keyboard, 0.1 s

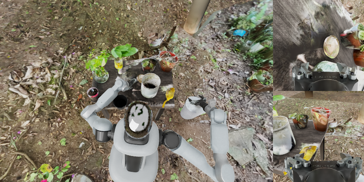R 518 1121 531, -22 59 78, 97 2 26, 101. L 11 1261 729, 41 78 47, 55 -62 55, 81. Camera 1377, 2 89 46, 100 -2 0

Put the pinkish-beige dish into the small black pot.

L> d2 f1 w5 x1
